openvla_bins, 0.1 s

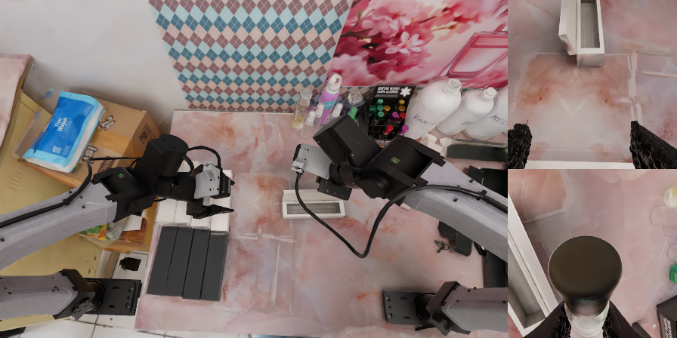R 164 7 618, -10 1 99, 31 -95 4, 22. L -59 64 626, 81 22 55, 0 93 -38, 66. Camera 728, -1 -37 -93

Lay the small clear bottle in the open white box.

125 134 128 126 139 120 45 128 128 128 128 128 128 179
